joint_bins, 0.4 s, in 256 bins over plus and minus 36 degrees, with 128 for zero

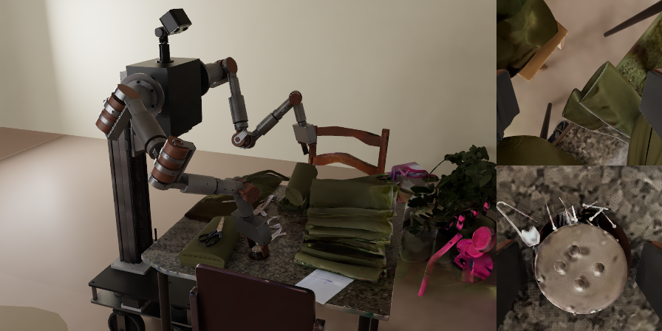R joints -34 44 8 -88 70 52 -6, 457 -298 32, 16 29 -94, 86 -50 0, 66. L joints -114 -107 74 -118 24 119 -27, 463 450 154, 27 1 -96, 63 -76 17, 72. Camera 940 -1742 900, -32 88 -34, 94 34 0

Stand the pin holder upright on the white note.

128 128 128 128 128 128 128 176 128 128 128 128 128 128 128 255
